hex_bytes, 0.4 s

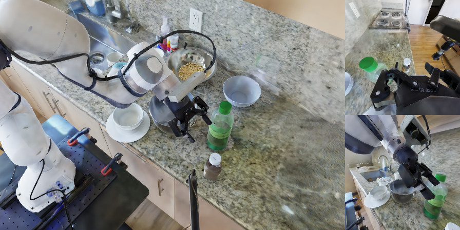R 93 776 487, 60 59 -53, -64 -3 -76, 89. Camera 1181, 0 81 59, 100 1 0

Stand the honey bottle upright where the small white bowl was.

done
